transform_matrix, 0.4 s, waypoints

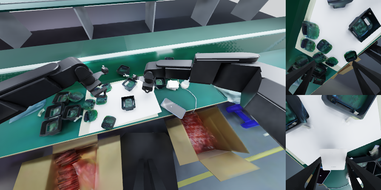R 545 -9 77, 0 2 -100, 98 -22 0, 64. L 464 280 166, 0 0 -100, -64 -77 0, 99. Base. Camera 220 28 551, 49 0 -87, 0 -100 0
right matrix: 0.220 0.976 0.003 0.545 0.975 -0.220 0.022 -0.009 0.022 -0.001 -1.000 0.077; gripper: 0.064
left matrix: 0.765 -0.644 0.004 0.464 -0.644 -0.765 -0.004 0.280 0.006 0.000 -1.000 0.166; gripper: 0.099
base: 0.000 0.000 0.000

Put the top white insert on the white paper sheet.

right matrix: 0.210 0.978 0.010 0.548 0.978 -0.210 0.018 0.015 0.019 0.007 -1.000 0.055; gripper: 0.063
left gripper: 0.100
base: 0.000 0.000 0.001
